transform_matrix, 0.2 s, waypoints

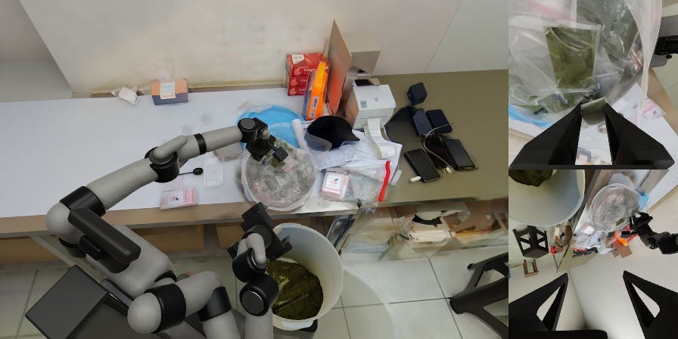R 277 -256 388, 80 -1 -61, 30 88 37, 89. L 579 -21 178, -1 4 -100, -99 13 1, 34. Camera -61 -409 1140, 49 32 -81, 54 -84 0
right matrix: -0.528 0.295 0.796 0.277 0.475 0.880 -0.011 -0.256 -0.704 0.372 -0.605 0.388; gripper: 0.089
left matrix: -0.128 -0.992 -0.006 0.579 -0.991 0.127 0.040 -0.021 -0.039 0.011 -0.999 0.178; gripper: 0.034

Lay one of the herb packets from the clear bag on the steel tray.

left matrix: -0.128 -0.992 -0.014 0.578 -0.991 0.127 0.041 -0.022 -0.039 0.019 -0.999 0.178; gripper: 0.015
